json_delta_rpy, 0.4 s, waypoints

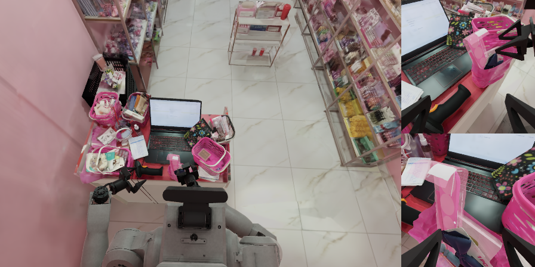R 418 73 163, 79 36 -49, 40 -92 -2, 75. L 347 307 240, 61 -67 -43, -74 -68 0, 89. Camera 30 -6 1318, 48 -1 -88, 3 -100 2

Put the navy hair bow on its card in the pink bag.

{"right": {"position": {"x": -1.6, "y": -23.0, "z": 62.6}, "rotation": {"roll": -3.3, "pitch": 5.2, "yaw": 11.5}, "grip": 0.84}, "left": {"position": {"x": 0.1, "y": 0.0, "z": 0.1}, "rotation": {"roll": -0.1, "pitch": -0.1, "yaw": 0.0}}}
